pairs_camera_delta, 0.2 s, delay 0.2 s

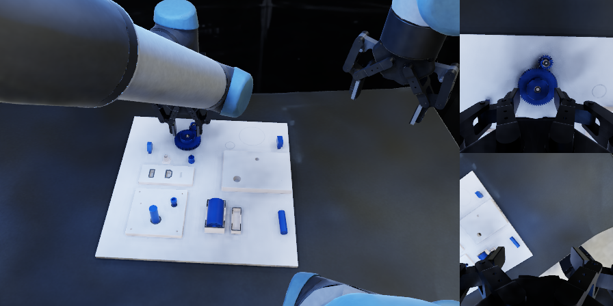R 233 -71 613, -2 66 75, 81 45 -38, 85. L -100 -55 931, -2 66 75, 100 2 1, 46. Camera 717, 2 -66 -75

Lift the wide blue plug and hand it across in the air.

R: position x=+0 y=+0 z=+0 | L: position x=+1 y=-5 z=-4 rotation rx=+0.1 ry=+0.4 rz=-0.4 grip=-17
